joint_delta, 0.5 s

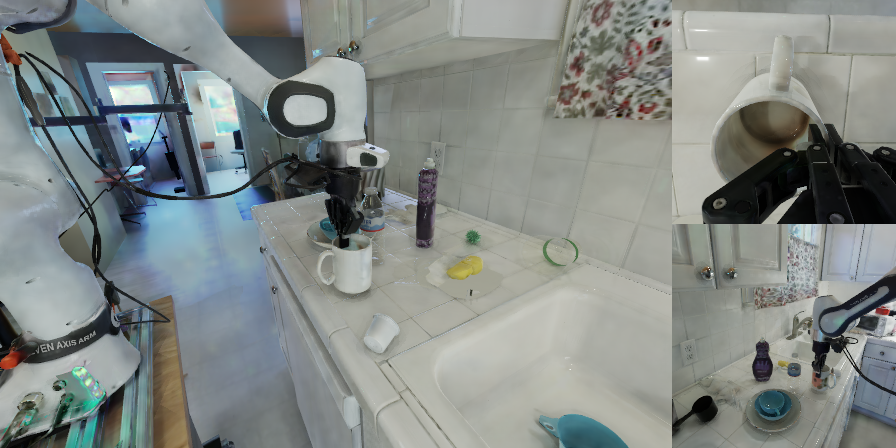R joints -12 3 -3 -128 2 128 -11, 503 -127 104, -3 3 -100, 9 100 3, 7. Camera 217 -602 377, 46 80 -38, 85 -52 -7

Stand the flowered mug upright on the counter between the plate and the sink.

R506496504468476547504493
